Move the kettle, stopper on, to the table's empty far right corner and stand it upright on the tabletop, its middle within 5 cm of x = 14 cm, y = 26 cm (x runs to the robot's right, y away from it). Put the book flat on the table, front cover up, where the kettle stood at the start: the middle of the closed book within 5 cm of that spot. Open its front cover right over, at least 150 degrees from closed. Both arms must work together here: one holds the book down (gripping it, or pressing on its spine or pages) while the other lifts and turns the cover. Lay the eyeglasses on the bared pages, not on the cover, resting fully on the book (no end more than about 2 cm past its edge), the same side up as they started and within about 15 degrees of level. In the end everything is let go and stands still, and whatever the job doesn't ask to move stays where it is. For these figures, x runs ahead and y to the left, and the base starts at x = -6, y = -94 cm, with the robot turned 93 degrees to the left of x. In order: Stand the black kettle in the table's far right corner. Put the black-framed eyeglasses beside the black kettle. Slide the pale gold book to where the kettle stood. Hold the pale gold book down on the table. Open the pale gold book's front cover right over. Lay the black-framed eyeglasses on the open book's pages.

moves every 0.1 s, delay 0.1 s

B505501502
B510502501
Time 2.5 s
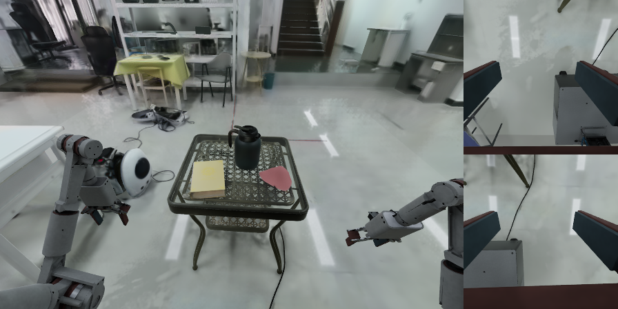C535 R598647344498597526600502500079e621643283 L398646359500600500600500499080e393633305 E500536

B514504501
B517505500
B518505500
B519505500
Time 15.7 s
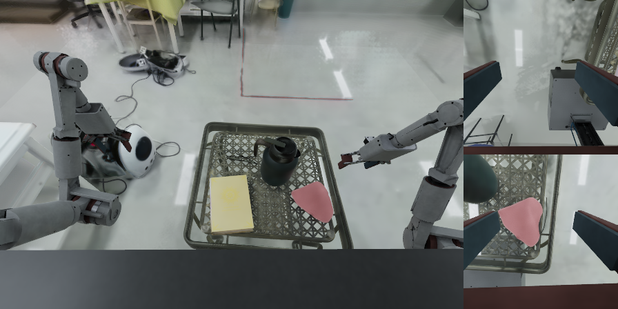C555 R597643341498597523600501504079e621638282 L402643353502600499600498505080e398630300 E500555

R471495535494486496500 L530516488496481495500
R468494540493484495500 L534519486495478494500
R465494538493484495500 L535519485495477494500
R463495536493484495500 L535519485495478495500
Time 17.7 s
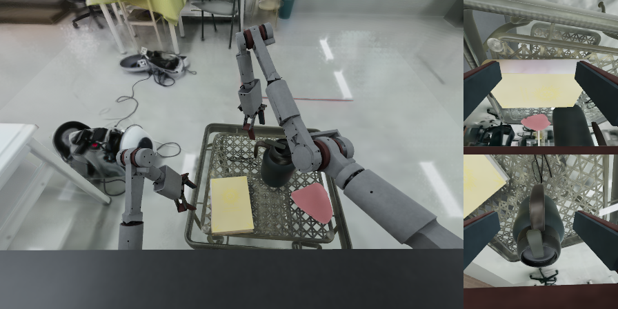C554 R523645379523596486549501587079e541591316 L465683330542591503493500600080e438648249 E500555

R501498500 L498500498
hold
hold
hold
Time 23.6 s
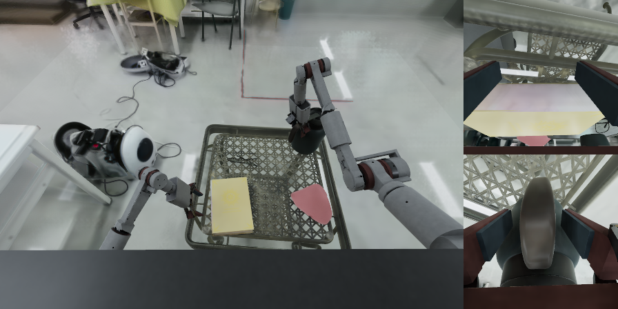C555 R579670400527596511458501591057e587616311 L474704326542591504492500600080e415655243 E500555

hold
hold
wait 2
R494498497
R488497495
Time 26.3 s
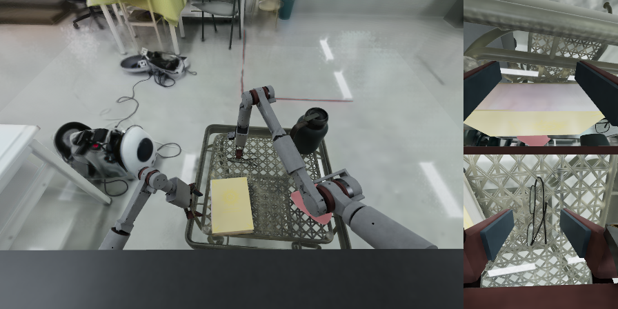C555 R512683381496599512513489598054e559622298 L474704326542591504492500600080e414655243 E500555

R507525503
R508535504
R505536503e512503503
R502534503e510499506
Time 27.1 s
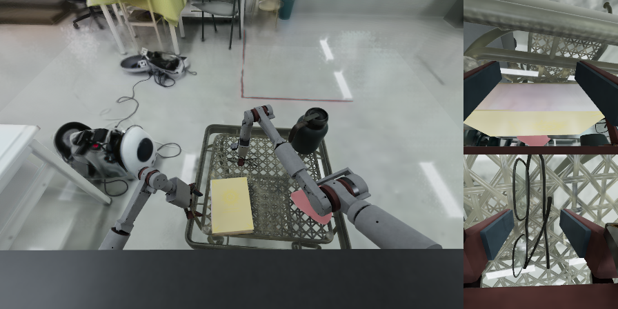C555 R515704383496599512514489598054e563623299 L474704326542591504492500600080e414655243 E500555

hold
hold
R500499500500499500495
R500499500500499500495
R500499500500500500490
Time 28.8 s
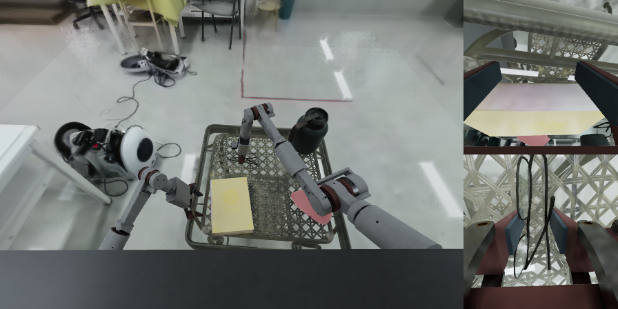C555 R515700383496599511513489599031e563623299 L474704326542591504492500600080e414655243 E500555

R499470501
R499480502
R500491501e506498505
R500497500e507499504
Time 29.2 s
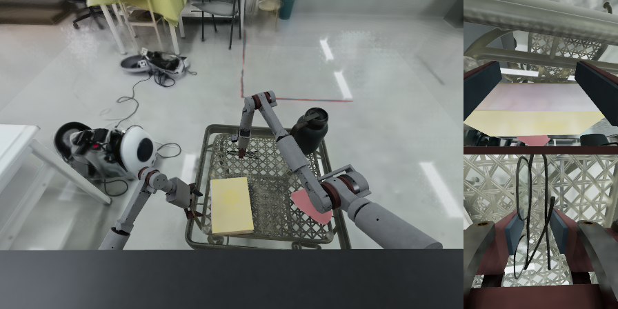C555 R515689383496599511513489599031e564622300 L474704326542591504492500600080e414655243 E500555

R502499501
hold
hold
hold
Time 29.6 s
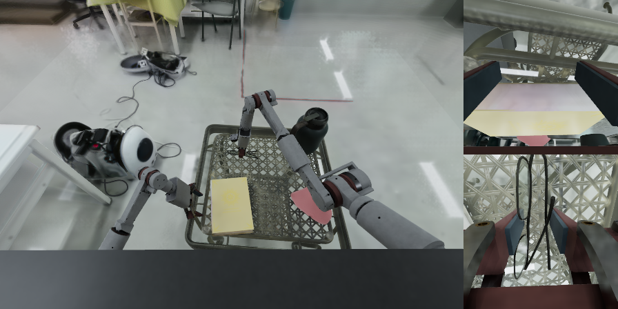C555 R515689383496599512513489599031e565621301 L474704326542591504492500600080e414655243 E500555

hold
R506500504
R510500507
R523499515
R533499523
R543499530
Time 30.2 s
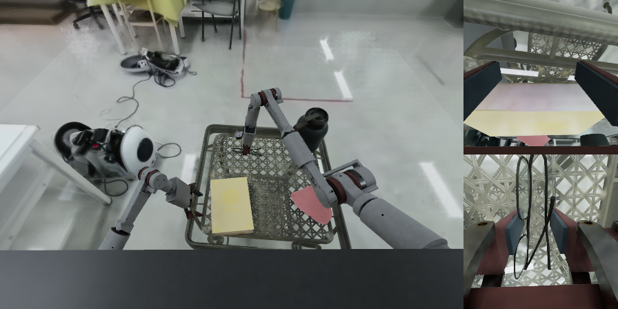C555 R522689388496599512512489599031e569620304 L474704326542591504492500600080e414655243 E500555

R548499533
R549498534
R548498533
R541502527
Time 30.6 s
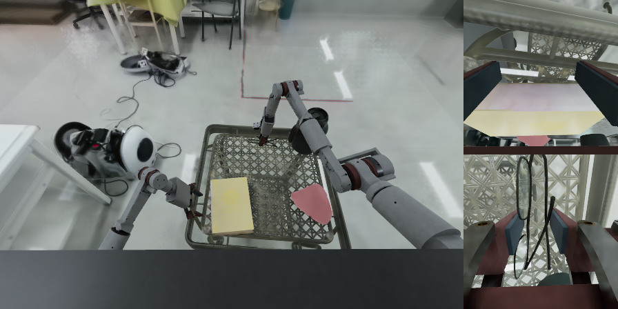C555 R542689402496599512512489599031e578614311 L474704326542591504492500600080e414655243 E500555

R533505522
R521514514
R512522508
R506525503
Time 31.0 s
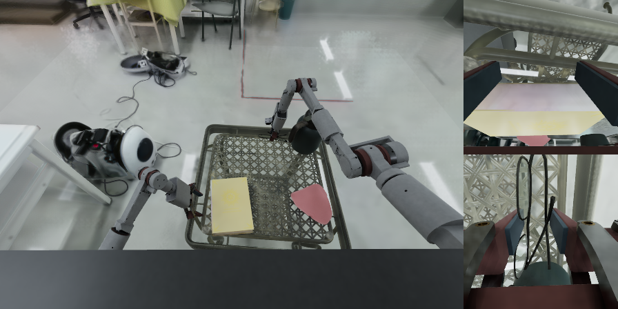C555 R554694411496599512513488598031e583608317 L474704326542591504492500600080e414655243 E500555

R501525500
R499518499
R500510499
R500504500500500500523
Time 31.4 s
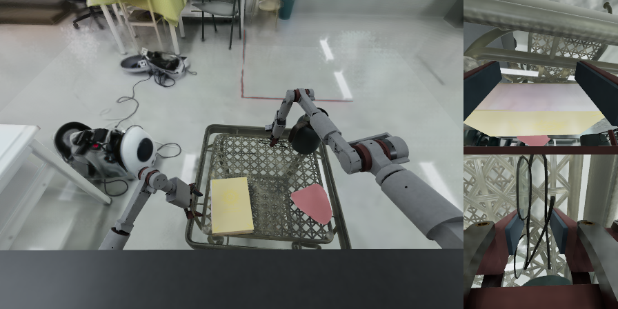C555 R555704410496599512513489598031e582605318 L474704326542591504492500600080e414655243 E500555

R499500500500500500523
R499500500500500500515
hold
hold
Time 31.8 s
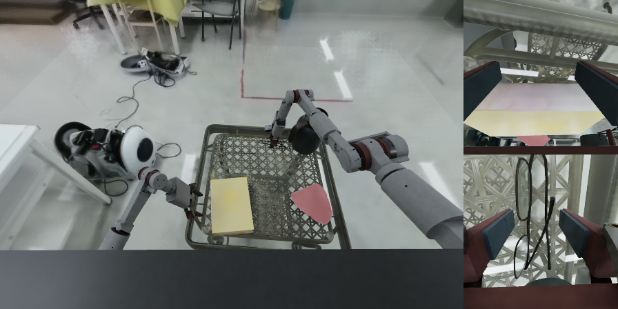C555 R555705411496599512513489598052e581605318 L474704326542591504492500600080e414655243 E500555

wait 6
R501492499 L506500501
R501486498 L513501501
R501475497 L516501501
R502465495 L516500501e499499508
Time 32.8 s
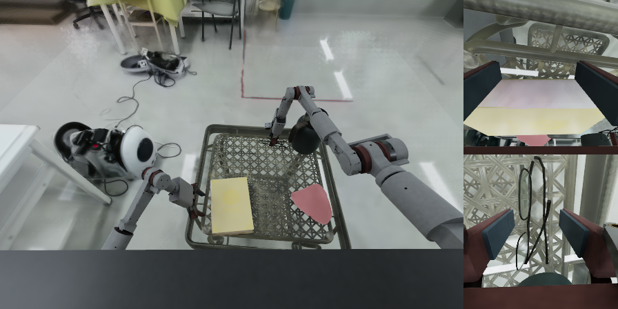C555 R554699410496599512513489599052e582607317 L477705326542591504492500600080e416654244 E500555

R499471490501503500525 L519499503500503500500e496498515
R496480484502506501525 L520500505500506501500
R492491471502509503516 L524499507500507500500
R489498462502513503500 L529498507500509499500
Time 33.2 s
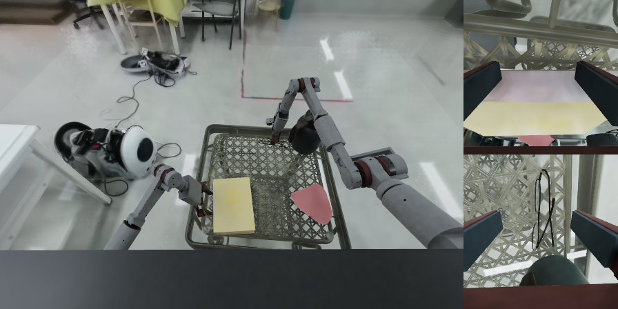C555 R553688404496599513520488597076e585617310 L485705328542591501497500600080e417654250 E500555

R487502455502515503500 L530498507500509500500e504493530
R485501451502517504500 L531498507501509500500e502492531
R484502450502517504500e489535453 L522499505501507500500
R484502450502516504500e487531452 L515499503500505500500
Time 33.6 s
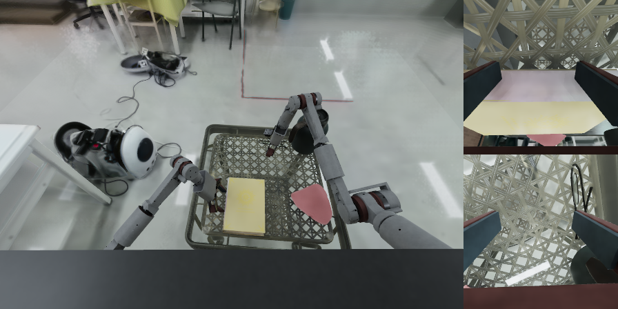C555 R548687385495598518545486588077e585634293 L498705330542591496510500600080e419651261 E500555

R483501449502517504500 L508499502
R484501450502517504500 L502499501e489498510
R483501450502516504500 Le485498510
R483501450502516504500
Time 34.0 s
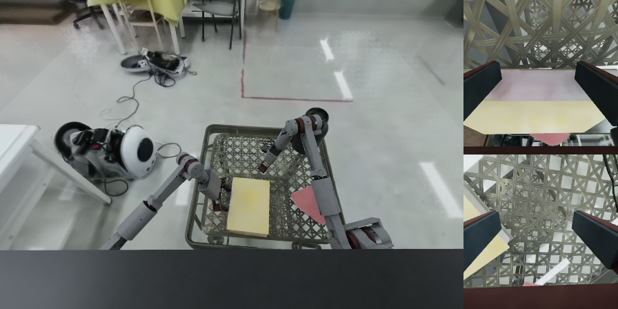C555 R542688363495597523568487572077e579645273 L501705330542591494513500599080e419650265 E500555

R483500449502517504500e495514454
R483500449502517504500e498512455
R484500451503516503500 Le490498507
R484501449502517503500 Le489497508
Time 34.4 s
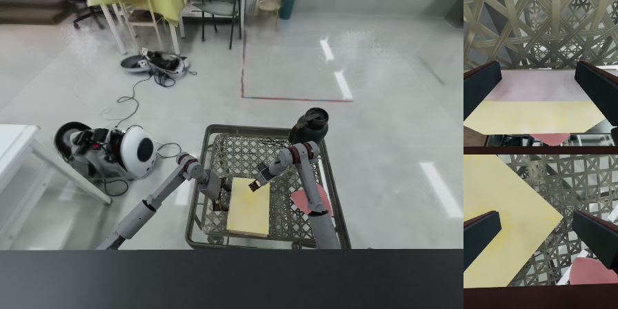C555 R535687342496596528585488551077e575651252 L501705331542591494513500599080e417650266 E500555

R482500448502516504500
R483500449502516504500e501502456
R484500449502517504500e505501461
R485500451502516503500
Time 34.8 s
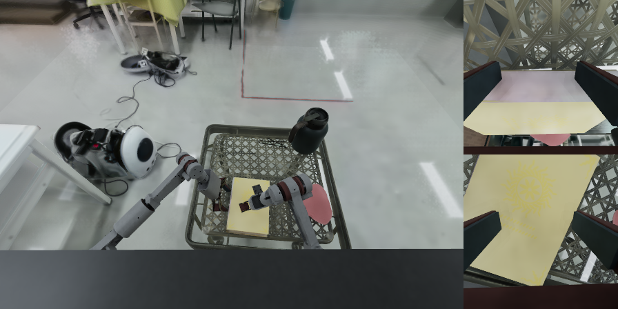C555 R528687320499595532597492525077e571652231 L501705331542591494514500599080e415649267 E500555

R483500449502516504500 Le491497507
R483500448502516504500e500493457 Le491497507
R485500453501514503500e505495468
R488500461502512503500
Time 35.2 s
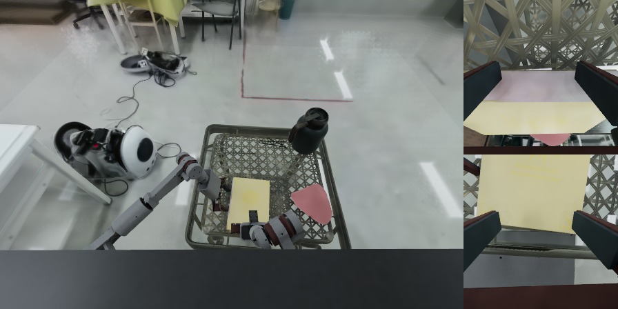C555 R521687299503594535600497498077e571650212 L501705331542591494513500599080e413649269 E500555

R491500473501508502500
R494500482500504501500
R498499493e505502502
R499500497e505503507
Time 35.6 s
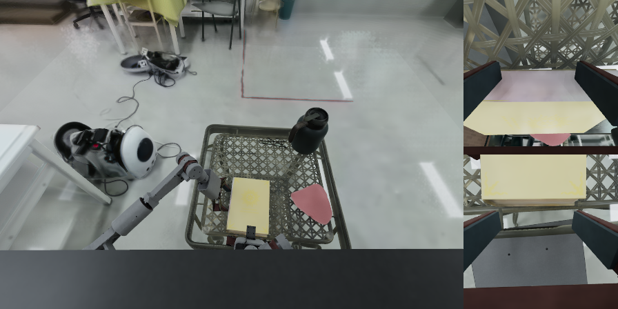C555 R518687289505593536599500487077e571647204 L501705331542591494514500599080e413649269 E500555

hold
hold
hold
R501505501
R501511502
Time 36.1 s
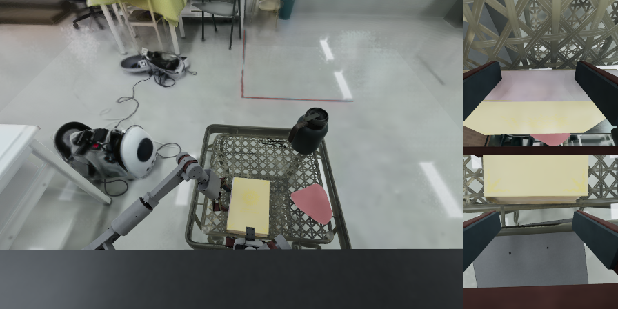C555 R518687289505593537599500487077e572648206 L501705331542591494513500599080e413649269 E500555

R501524504
R501535506e517506510
R503532507e517507514
R504526510
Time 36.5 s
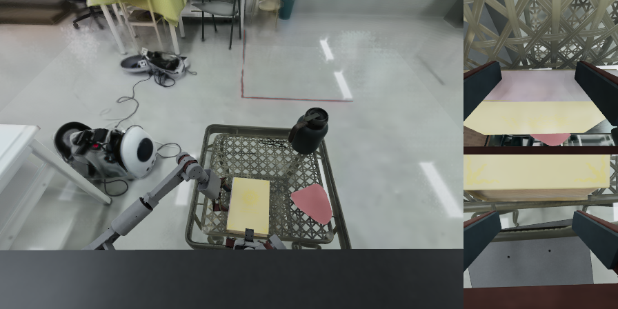C555 R518699291504593536599500487077e577650207 L501705331542591494513500599080e413649269 E500555

R503516514 Le495498504
R504507517 Le494498505
R508501520 L505499509
R512499521e508505521 L511499517
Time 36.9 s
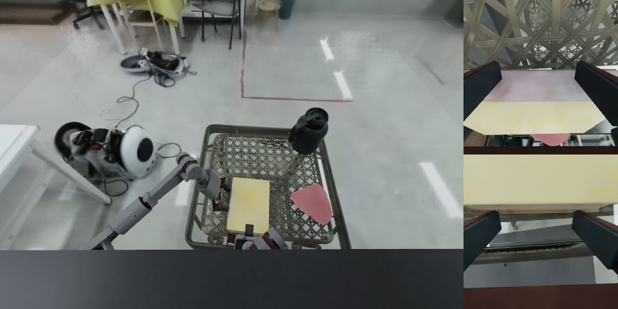C555 R519705297504593536599500487077e579652212 L501705331542591494513500599080e412648271 E500555

R514499523e510505522 L514498521
R515499524 L515499523
R515499523 L515498523
R515500523 L515498523
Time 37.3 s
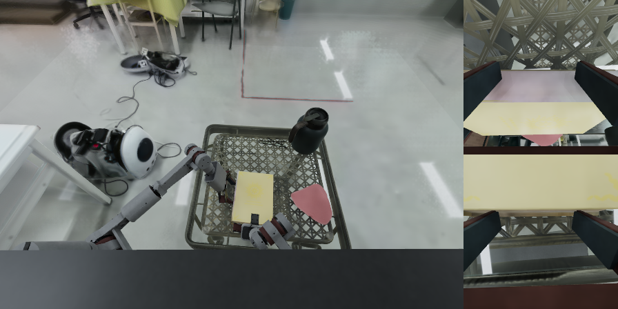C555 R524705306504593536599501487077e583653220 L507705340542591494513500599080e418644278 E500555

R515500524 L515498523e507484527
R516499524 L515498523e505482528
R516499523 L513498524
R515499523 L514498524
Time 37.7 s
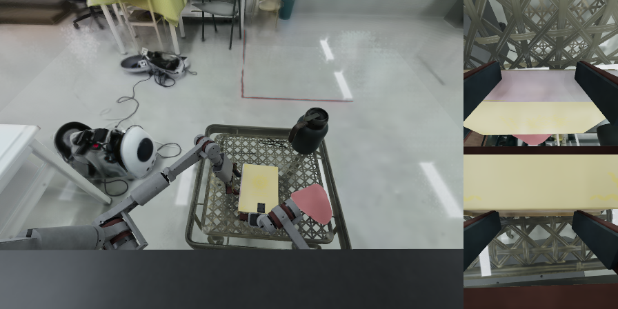C555 R531705316504593536599501487077e586654226 L514705350542591494513500599080e423638288 E500555

R515499523 L514499524
R515499523 L514498524e510477526
R515500524 L514498523e509474527
R515499524 L512498525
